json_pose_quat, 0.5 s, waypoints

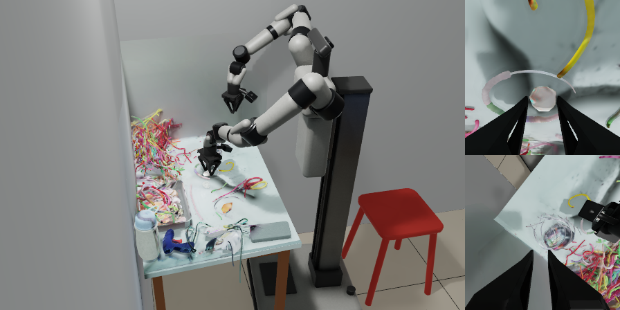R 266 -314 215, 0 0 -100, 61 79 0, 21. L 392 -147 13, 7 4 -100, -51 86 0, 42. Camera 453 1585 1280, -8 -82 -56, -100 9 0
{"right": {"position": [0.266, -0.314, 0.215], "rotation": [0.001, 0.323, 0.946, -0.001], "gripper": 0.021}, "left": {"position": [0.392, -0.147, 0.013], "rotation": [0.042, -0.267, 0.963, 0.010], "gripper": 0.042}}

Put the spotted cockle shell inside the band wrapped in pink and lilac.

{"right": {"gripper": 0.022}, "left": {"position": [0.408, -0.135, 0.070], "rotation": [0.053, -0.256, 0.965, 0.007], "gripper": 0.037}}
